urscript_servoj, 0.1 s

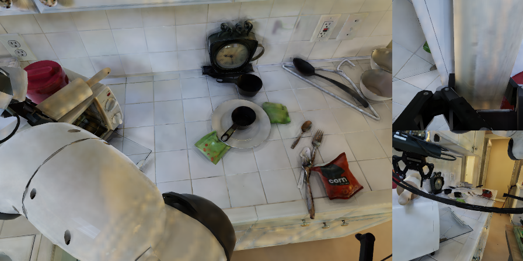R joints 7 25 34 -75 -34 102 99, 643 323 227, 30 -17 -94, 79 60 14, 59. Camera 171 33 763, 52 -13 -84, -24 -97 0
servoj([0.1282, 0.4296, 0.5978, -1.3018, -0.5850, 1.7826, 1.7210])
rq_move(83)

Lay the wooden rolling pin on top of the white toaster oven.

rq_move(30)
